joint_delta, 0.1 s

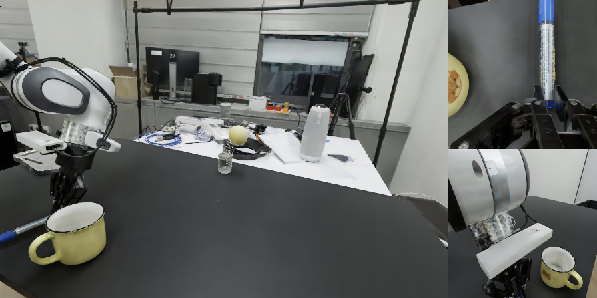R joints -102 -50 129 -126 60 116 -6, 355 212 24, -44 3 -90, 18 98 -5, 17. Camera 98 -301 370, 87 35 -34, 39 -92 6

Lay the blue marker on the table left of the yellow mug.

R484492514520524516475483
